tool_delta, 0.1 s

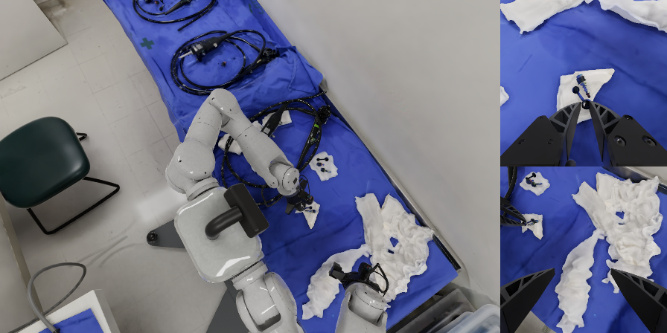R 335 1134 1, 18 91 36, 89 1 -45, 89. L 211 1274 259, 40 88 -23, -50 0 -86, 23. Camera 1301, 0 95 32, 100 0 0

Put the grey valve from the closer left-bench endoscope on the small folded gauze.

R500500500500500500501 L511497474500500500501
